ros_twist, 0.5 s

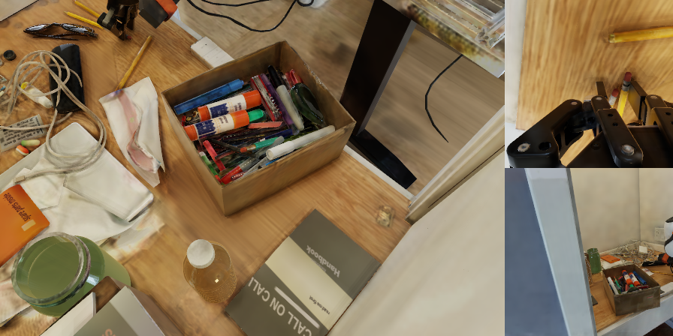R 654 -255 14, 14 -32 -94, 91 42 -1, 28. Camera 835 373 572, -28 -34 -89, -77 64 0

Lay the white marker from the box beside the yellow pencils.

twist: {linear: {x: 0.000, y: -0.001, z: 0.000}, angular: {x: 0.00, y: 0.00, z: 0.00}}
gripper: {position: 0.028}
